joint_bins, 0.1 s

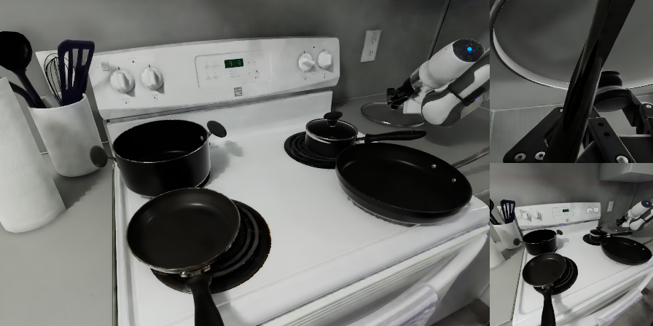R joints -15 44 -15 -96 -23 190 33, 762 -360 55, 65 -39 -65, 52 86 0, 35. Camera 195 597 404, 73 -41 -54, -49 -87 -1

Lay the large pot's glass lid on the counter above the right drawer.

128 128 128 128 128 128 128 22
